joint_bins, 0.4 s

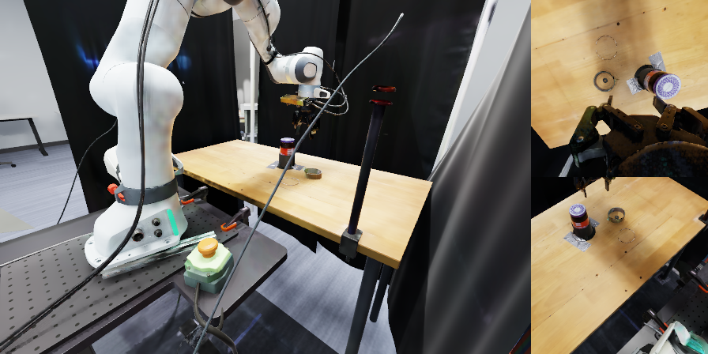R joints 6 27 -5 -99 7 128 9, 664 19 162, -1 4 -100, 23 97 4, 84. Camera -164 -537 383, 66 64 -39, 69 -72 0

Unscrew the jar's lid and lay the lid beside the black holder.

140 131 129 135 127 127 145 255
